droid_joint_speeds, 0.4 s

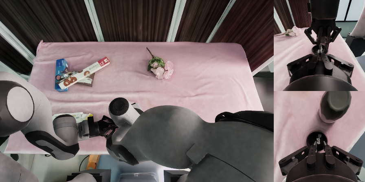R joints 47 13 -2 -151 0 163 63, 299 52 30, 0 -1 -100, -89 -45 1, 24. L joints 15 26 -3 -159 -94 110 141, 301 98 29, 23 -92 -33, -97 -24 -1, 4. Camera 136 -18 855, 41 2 -91, 1 -100 -2

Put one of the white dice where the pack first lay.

[0.02, 0.00, -0.02, 0.00, 0.01, 0.00, -0.01, 0.71, 0.00, 0.00, 0.00, 0.00, 0.00, 0.00, 0.00, 0.96]
